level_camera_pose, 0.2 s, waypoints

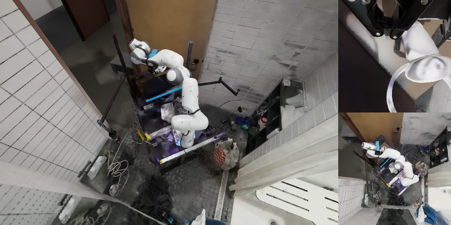R -124 975 1100, 52 86 -2, 24 -12 96, 51. Camera 1276, 0 84 54, 100 0 0
R469744525552586498524488596051

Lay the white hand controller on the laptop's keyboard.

R468745531549587494537486592013
